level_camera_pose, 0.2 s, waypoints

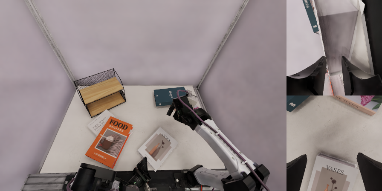R 232 629 375, 23 72 66, 89 13 -44, 88. L 39 801 162, 68 26 69, -19 97 -17, 29. Camera 836, 3 77 64, 100 -3 0
R558657344523572566589513456088 L510700291568526569481597483029

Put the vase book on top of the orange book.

L512699290569524569483597483028
